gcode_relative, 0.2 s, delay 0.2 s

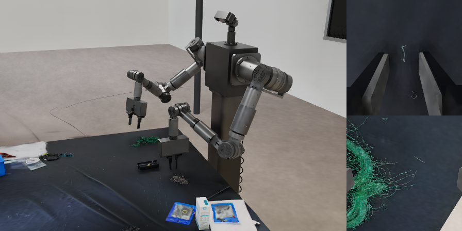R 496 -264 90, 17 7 -98, 38 -93 0, 80. L 406 195 18, 0 0 -100, -100 -5 0, 21. Camera 946 1677 872, -32 -88 -34, -94 34 0

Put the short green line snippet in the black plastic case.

T2 G91 G1 X-0.7 Y-0.5 Z-2.2 A-0.2 B0.1 C0.1 S20.2
